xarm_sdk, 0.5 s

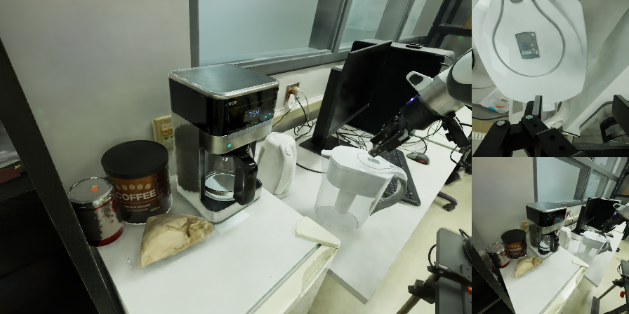R 454 -191 328, 45 3 -89, -15 99 -4, 71. Camera 432 517 653, 46 -69 -55, -80 -59 7
arm.set_servo_cartesian([454.0, -191.1, 327.6, -177.5, 26.8, -170.3])
arm.set_gripper_position(692)

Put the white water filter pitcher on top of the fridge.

arm.set_servo_cartesian([391.7, -228.9, 315.0, -179.6, 27.0, -166.8])
arm.set_gripper_position(693)
